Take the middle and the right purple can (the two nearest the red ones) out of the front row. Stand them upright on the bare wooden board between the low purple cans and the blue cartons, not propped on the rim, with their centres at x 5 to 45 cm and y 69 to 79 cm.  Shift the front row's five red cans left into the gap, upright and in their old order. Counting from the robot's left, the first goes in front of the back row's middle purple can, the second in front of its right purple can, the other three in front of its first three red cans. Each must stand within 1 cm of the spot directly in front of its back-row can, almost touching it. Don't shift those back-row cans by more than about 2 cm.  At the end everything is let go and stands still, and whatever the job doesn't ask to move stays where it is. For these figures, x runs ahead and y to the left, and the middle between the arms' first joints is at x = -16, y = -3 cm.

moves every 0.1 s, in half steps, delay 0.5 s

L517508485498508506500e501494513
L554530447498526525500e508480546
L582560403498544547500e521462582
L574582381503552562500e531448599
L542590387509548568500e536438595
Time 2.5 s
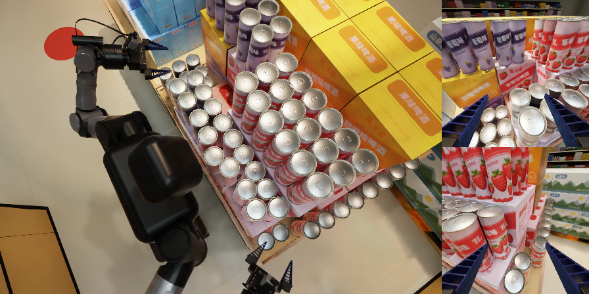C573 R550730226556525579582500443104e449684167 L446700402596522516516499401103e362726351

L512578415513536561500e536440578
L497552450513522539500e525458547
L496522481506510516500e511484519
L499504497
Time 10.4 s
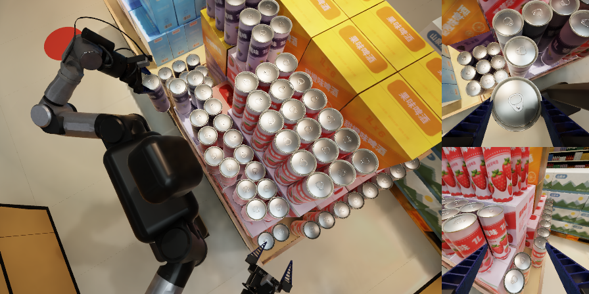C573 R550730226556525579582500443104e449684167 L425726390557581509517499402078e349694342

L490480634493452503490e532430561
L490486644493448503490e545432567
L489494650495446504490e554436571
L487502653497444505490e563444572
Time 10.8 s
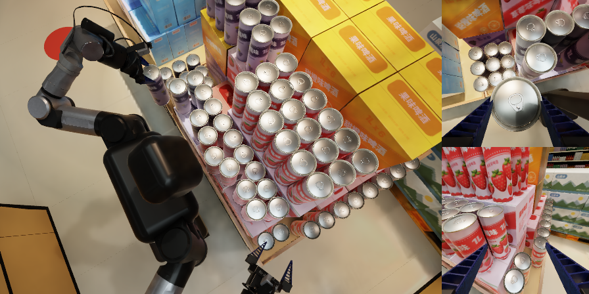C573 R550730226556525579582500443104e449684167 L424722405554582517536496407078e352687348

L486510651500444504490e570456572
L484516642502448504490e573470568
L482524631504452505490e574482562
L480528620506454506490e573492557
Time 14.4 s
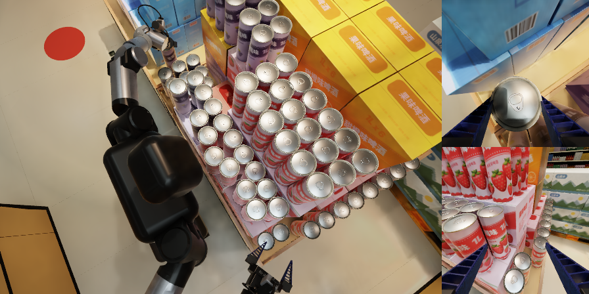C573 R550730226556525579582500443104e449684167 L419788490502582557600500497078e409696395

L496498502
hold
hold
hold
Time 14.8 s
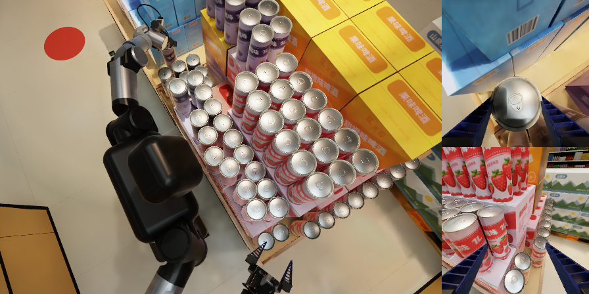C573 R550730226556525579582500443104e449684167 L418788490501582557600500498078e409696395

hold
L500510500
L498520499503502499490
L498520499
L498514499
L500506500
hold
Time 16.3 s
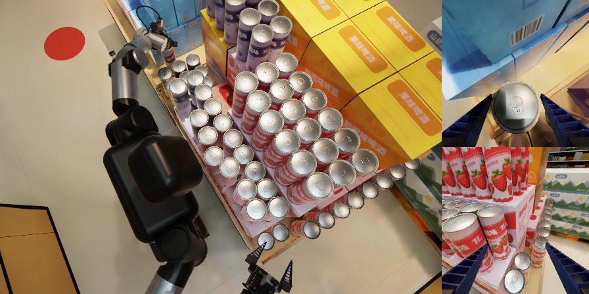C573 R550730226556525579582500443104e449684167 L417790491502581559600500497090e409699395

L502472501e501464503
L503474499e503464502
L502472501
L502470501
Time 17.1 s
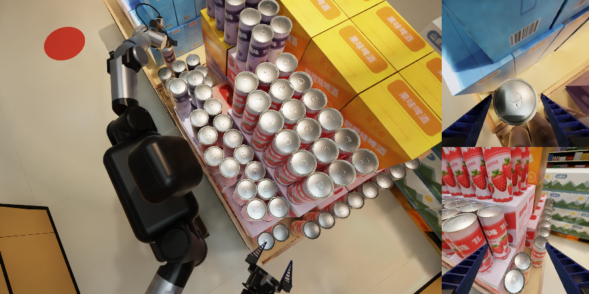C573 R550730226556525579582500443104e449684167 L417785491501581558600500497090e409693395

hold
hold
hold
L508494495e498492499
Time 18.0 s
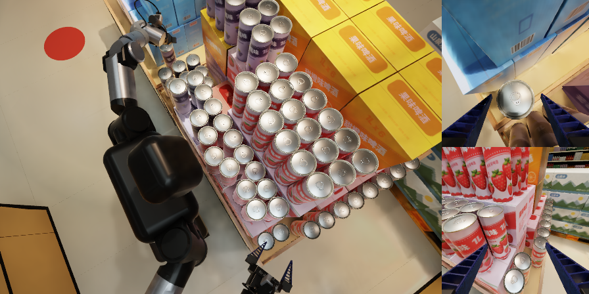C573 R550730226556525579582500443104e449684167 L417780490501581558600500497090e407687395

L615386370480568487500e436444466
L603370355485578486500e426454459
L581362345494584487500e421470453
L553366341502588489500e417486451
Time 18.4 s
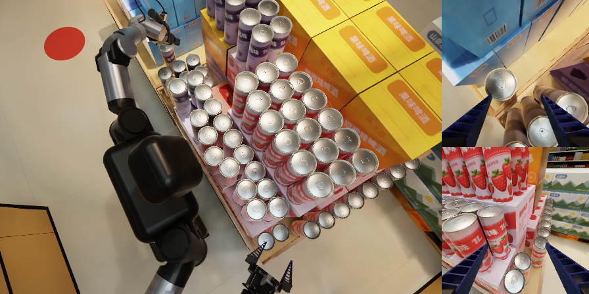C573 R550730226556525579582500443104e449684167 L430771477514589544597496477090e401679392

L527378348511586490500e422504452
L502396363518580495500e428516453
L483420382521570497500e439526458
L477442407520558499500e451530466
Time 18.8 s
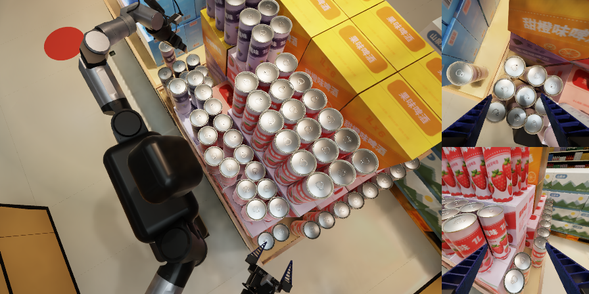C573 R550730226556525579582500443104e449684167 L448747448538591519571485431090e387670385

L476462434517542499500e466526476
L486478462512524500500e481516485
L495490485504508500500e492506495
L501496498
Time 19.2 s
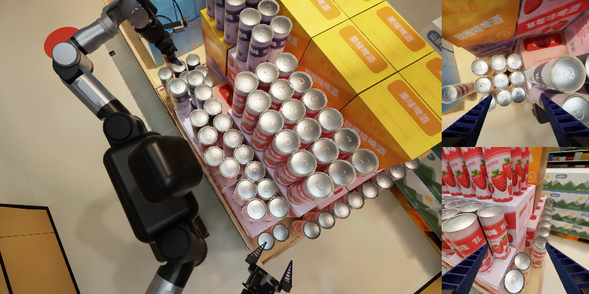C573 R550730226556525579582500443104e449684167 L449726420547588503521492402090e373671376

L500498500
hold
hold
L515498488499504497500e502502504
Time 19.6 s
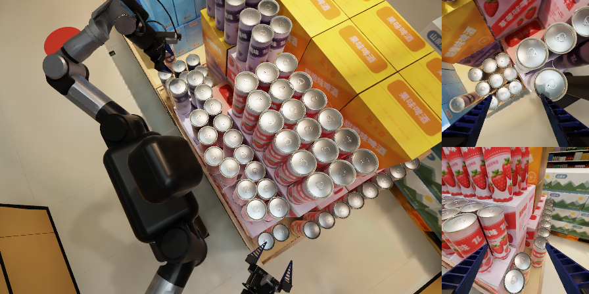C573 R550730226556525579582500443104e449684167 L446721411546589500502500400090e367675372

L549498458498512496500e512508515
L588498412496520495500e525510528
L608496370497528493500e535510537
L604496339498534496500e543506540
L582500325501536498500e551500540
L550506330504534500500e548492533
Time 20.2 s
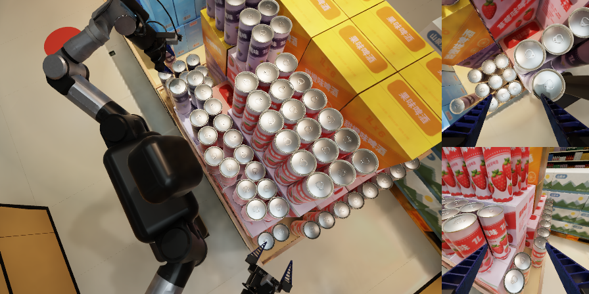C573 R550730226556525579582500443104e449684167 L449721407548588499499499400090e369675373

L520514351505528503500e541488524
L502518387507522504500e534486517
L496514433505514503500e521490509
L496506473502506501500e508496503
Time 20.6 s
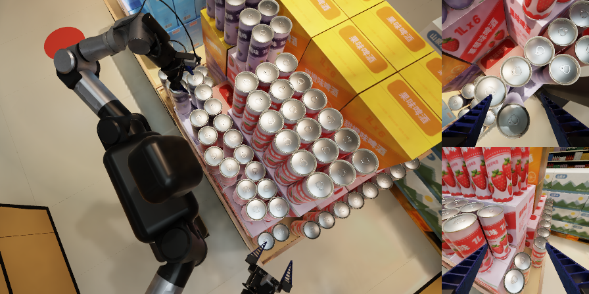C573 R550730226556525579582500443104e449684167 L470720377549586487479497402090e376676380

L499502494
hold
hold
hold
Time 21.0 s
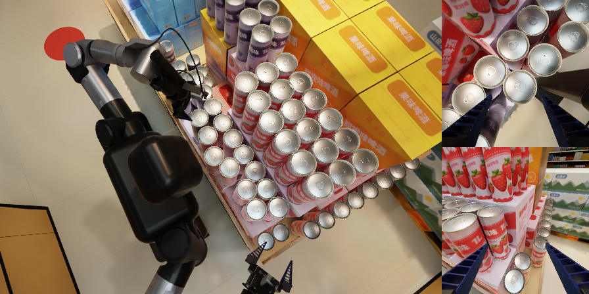C573 R550730226556525579582500443104e449684167 L472722354545588483464500407090e383674384

L500508500503488507500
L502518501504476512500
L502522501505474518500
L502522501504474517500
L503524499502482511500
L503528499502490508500
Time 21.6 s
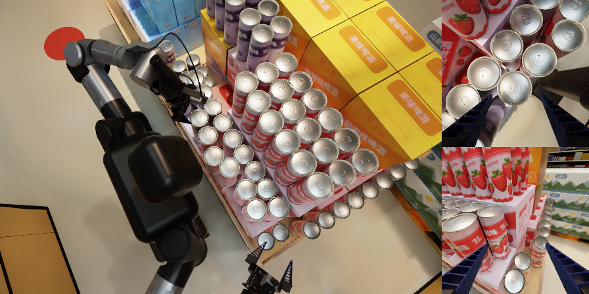C573 R550730226556525579582500443104e449684167 L472723353544589485468500405090e385672385

L503530499501496506500
L506528499
L507528497
L507528497
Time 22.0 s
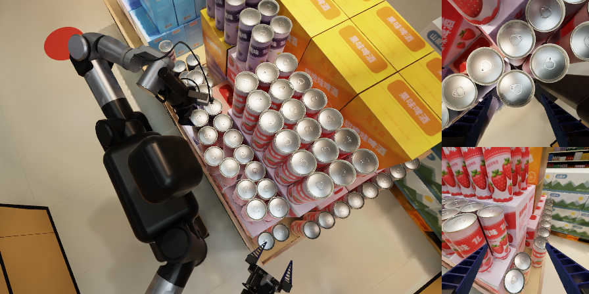C573 R550730226556525579582500443104e449684167 L473727354537593494485500401090e392666386

L504528498
L504528498
L501518498499500502476
L498508499499500502476
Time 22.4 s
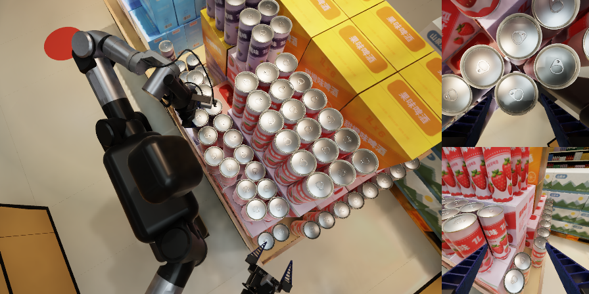C573 R550730226556525579582500443104e449684167 L474733354535593495487500401090e395664386

L500502500500500500485
L500502500500500500489
L500502500500500500489
L500502500500500500489
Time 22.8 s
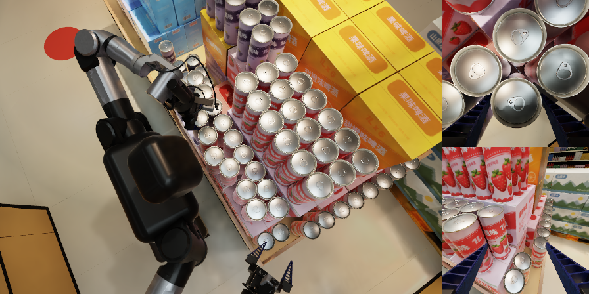C573 R550730226556525579582500443104e449684167 L475737353535594495487500401080e397664387

L496492500
L491482499
L485480505
L489482514
L485490516
L483492515
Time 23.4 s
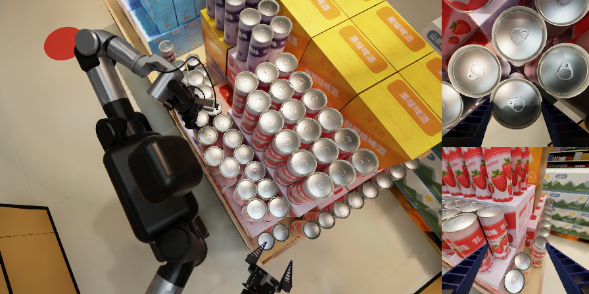C573 R550730226556525579582500443104e449684167 L475737353534594495487500401078e396664387

L483492515
L483492515
L483492515
L483492515
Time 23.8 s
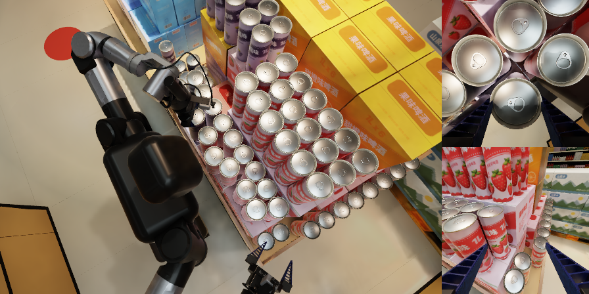C573 R550730226556525579582500443104e449684167 L470736355533594495486499401078e391667386

L483492515
L483492515
L483494515
L482494517
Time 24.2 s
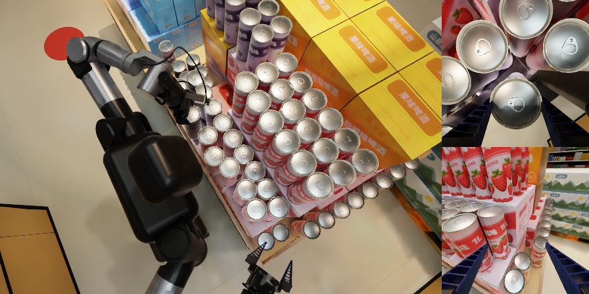C573 R550730226556525579582500443104e449684167 L465735358533594495486499401078e385672385

L482494517
L482492517
L483492515
L483494515499496497490
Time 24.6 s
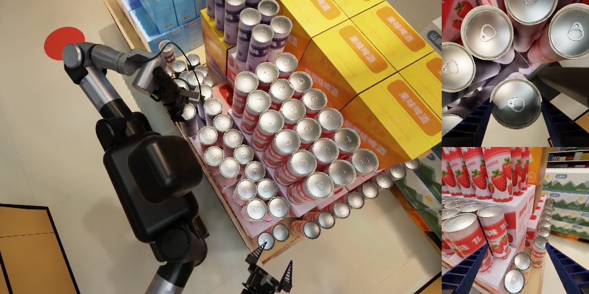C573 R550730226556525579582500443104e449684167 L461735361534594495486499401078e379678383

L480494516
L480494516
L479494515501496498490
L480494513
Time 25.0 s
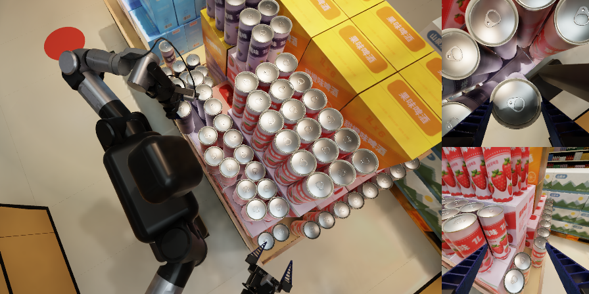C573 R550730226556525579582500443104e449684167 L456735363534594495486500401078e374683380

L478494512501496498490
L478494512
L478494512501496498490
L478494512499494497490e473504468
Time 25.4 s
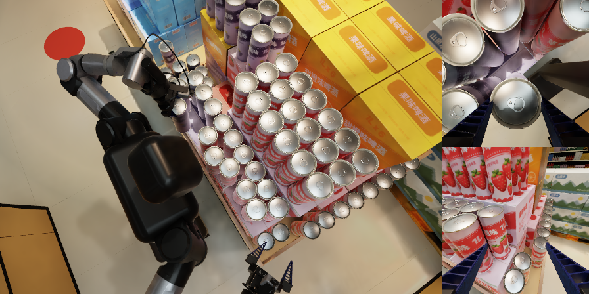C573 R550730226556525579582500443104e449684167 L451735366534594495488499401078e369688377

L476496511e471500464
L475496513501494498490
L477496514501494498490
L477494514
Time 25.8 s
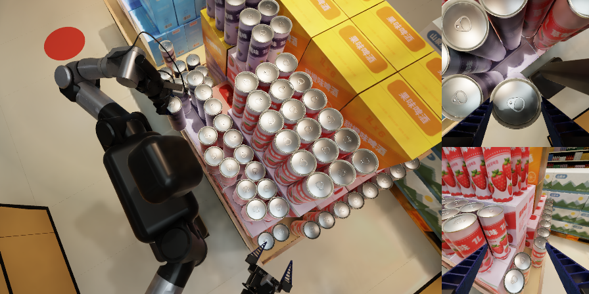C573 R550730226556525579582500443104e449684167 L445735368534594496490500401078e365691372

L479494515501494498490e477492466
L479494517501492498490e474482462
L480496520501490498490
L481496521499488497490
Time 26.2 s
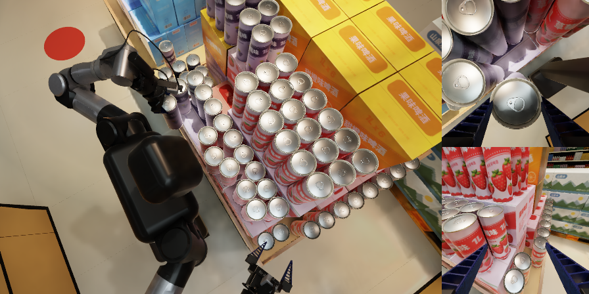C573 R550730226556525579582500443104e449684167 L440735370534594497493500400078e360693366

L484496525501488498490
L483494527501488498490e487478472
L485494526501488498490e485470471
L485496526500488500490
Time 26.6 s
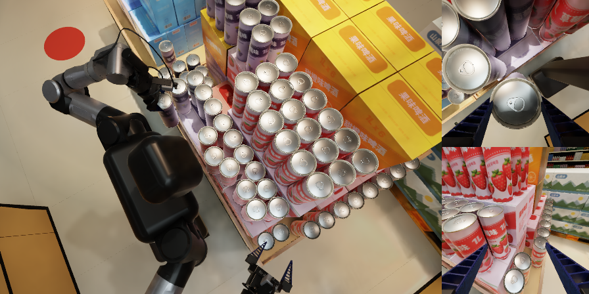C573 R550730226556525579582500443104e449684167 L435735372534594499497500400078e356692360

L487494527501488498490
L489492528501486498490
L493494519500492500490e494478487
L494490517501492498490e495474485
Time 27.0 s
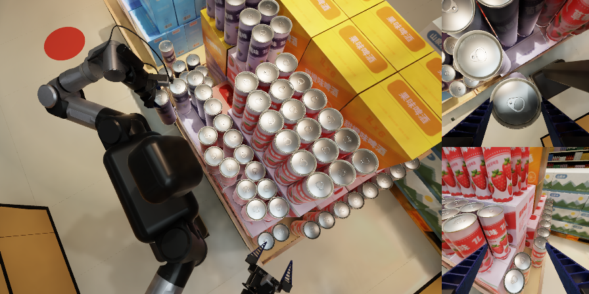C573 R550730226556525579582500443104e449684167 L431734377535594501505500400078e354691356

L494488517501490498490
L495488518501490498490
L494486520501490498490
L491482525501488498490
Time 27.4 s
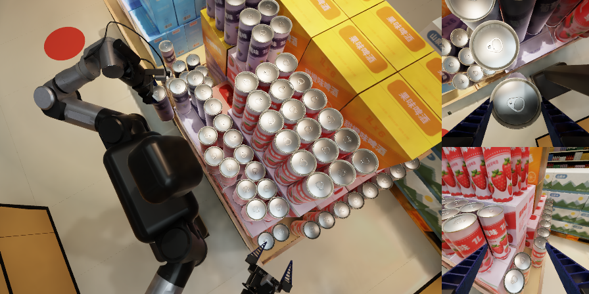C573 R550730226556525579582500443104e449684167 L429734381534594504512500401078e353689353

L490478527501486498490e500474493
L491478525501486498490e500472493
L492478523501488498490
L493478526503488499490
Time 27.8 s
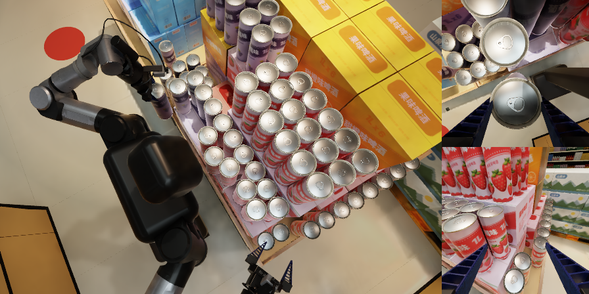C573 R550730226556525579582500443104e449684167 L427732384534594505518499402078e352686352

L496484517503492499490
L500492507
L502496504
L502496504
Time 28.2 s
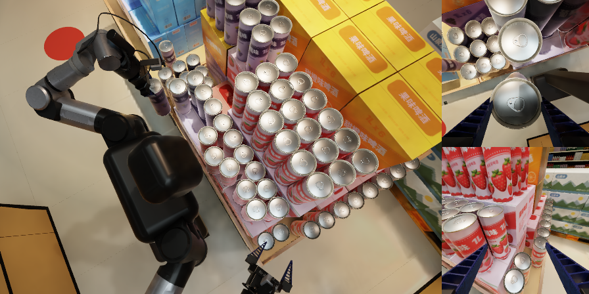C573 R550730226556525579582500443104e449684167 L425729388534594508527499404078e352683351

L502496504
L502496504
L502496504
L502496501
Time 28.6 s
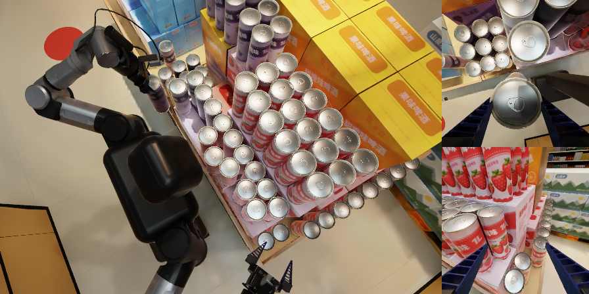C573 R550730226556525579582500443104e449684167 L424728390533594511530500405078e353682351

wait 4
L500500507498498499490e502500504
L501496524499492497490e504502512
L502492549499484494490e509504523
L501490572498476492490e513506532
L496492590497470491490e517506540
L492494604495464492490e521508545
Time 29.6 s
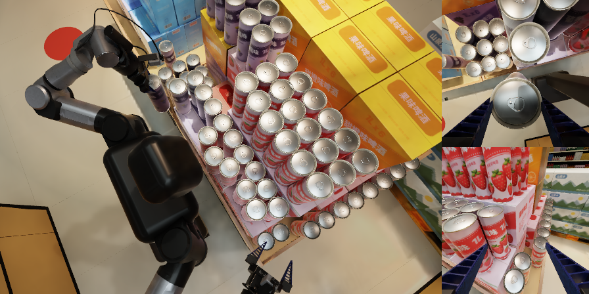C573 R550730226556525579582500443104e449684167 L425727391534594511530500405078e353682352

L486496614495458492490e527506551
L477502621496454495490e530504550
L468508623495452497490e534502551
L462512618496452500490e537500550
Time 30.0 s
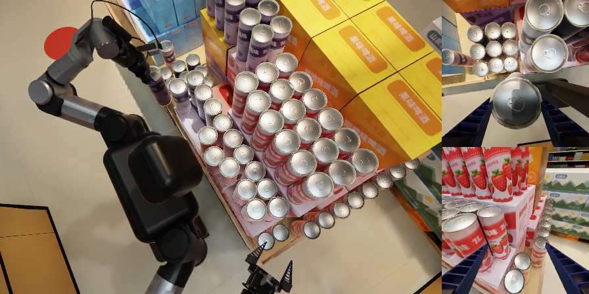C573 R550730226556525579582500443104e449684167 L424726404536592515545497411078e355682357

L453512610496450502490e537498546
L448512600497450505490e539494542
L445510586497454505490e537492538
L443508573497458508490e536492533
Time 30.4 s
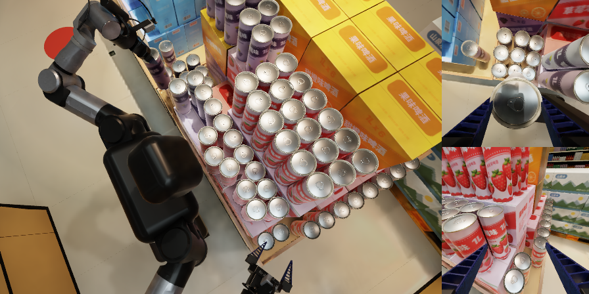C573 R550730226556525579582500443104e449684167 L419726429532592524571493430078e361683367

L447504561499462509490e532490528
L456502546500470507490e526492522
L466500530501478506490e519494515
L481498519501488503490e512496508
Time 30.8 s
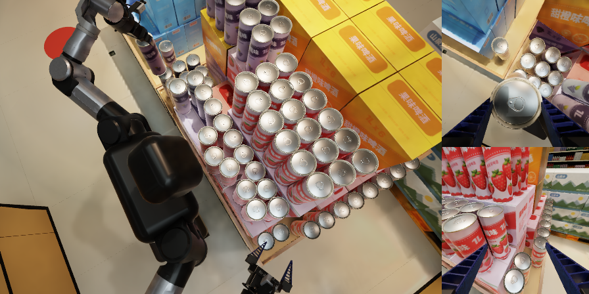C573 R550730226556525579582500443104e449684167 L408728450519593531591494460078e368682375

L496498507e507496504
L503498502
L504498500
L503498502
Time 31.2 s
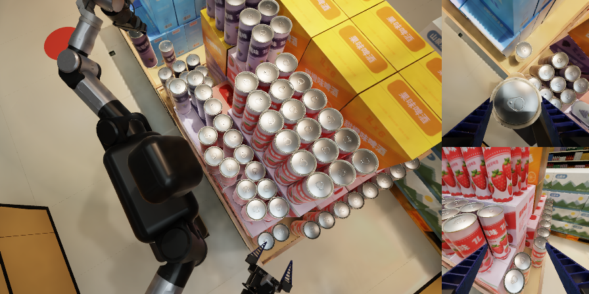C573 R550730226556525579582500443104e449684167 L398729459507594534598499482078e374681380

L503498502
L503498502
hold
hold
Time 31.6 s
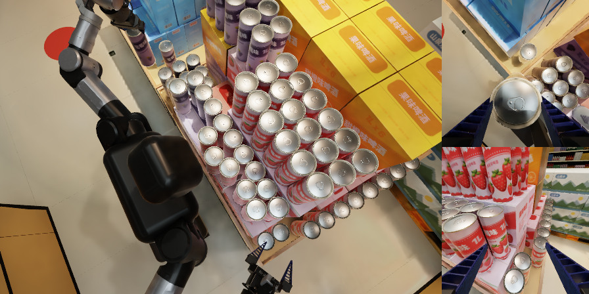C573 R550730226556525579582500443104e449684167 L397729460506594534599499484078e375680380

hold
hold
L499504502e500502500
L493514507501496498490e499508502
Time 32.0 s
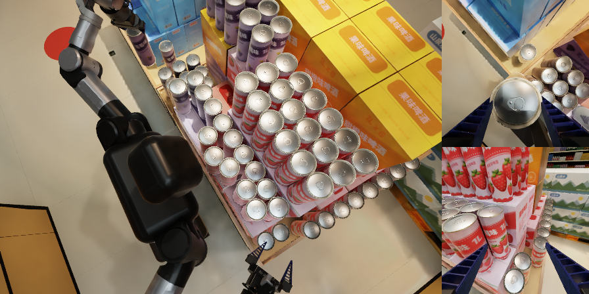C573 R550730226556525579582500443104e449684167 L397729460506594534599500484078e375680380

L489532514500492496490e501518503
L483550520500490493490e501526506
L482566524498488492490e505532508
L480580527499488494490e508538510
L483592527499488494490e511542512
L489600524499488494490e516546513
L498604522498490496490e522548514
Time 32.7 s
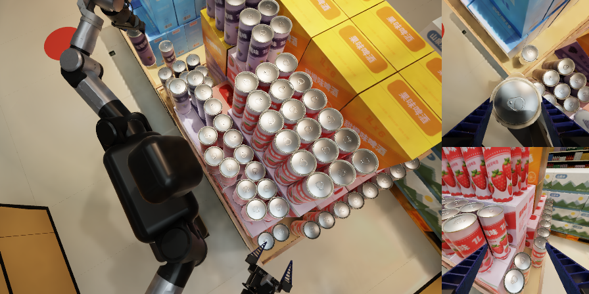C573 R550730226556525579582500443104e449684167 L395735463507593535599497488078e375683381

L503606521498492499490e530548517
L510602521500494500490e532546516
L517594518501498503490e535542516
L521584516501500506490e536536514
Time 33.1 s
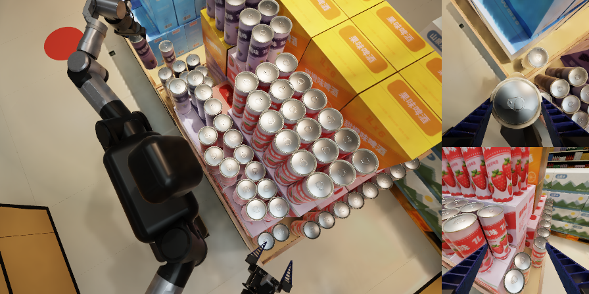C573 R550730226556525579582500443104e449684167 L391753469507593535600494496078e377691383

L524570515503502507490e536530514
L524556515504504505490e534524510
L522542514504504505490e530518510
L518528512e525514506
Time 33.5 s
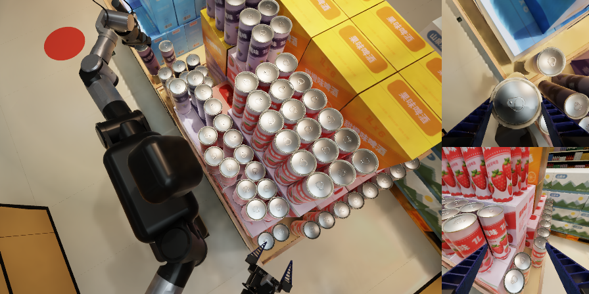C573 R550730226556525579582500443104e449684167 L392774473505593535600495501078e383700386

L513516506502502504490e516508505
L507504504e504502500
hold
hold
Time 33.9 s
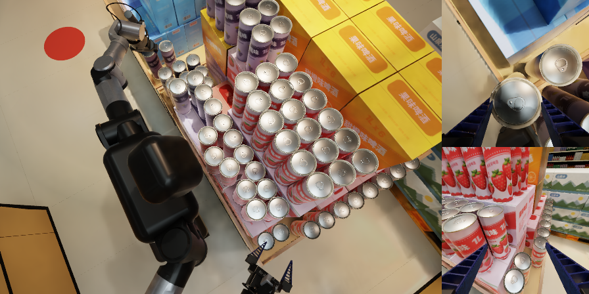C573 R550730226556525579582500443104e449684167 L396787476502593537600499498078e389706388

hold
hold
L503506502
L503516502
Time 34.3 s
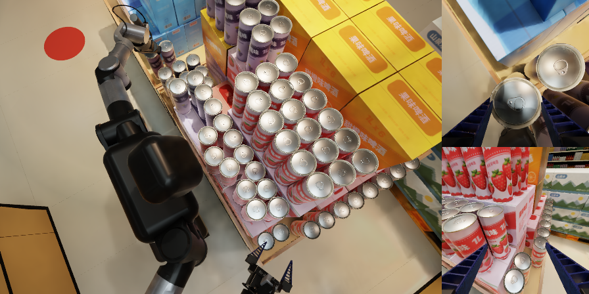C573 R550730226556525579582500443104e449684167 L398789477501592538600500498078e392707389

L503518499
L501514498
L499506502
hold
L502500501499500497514
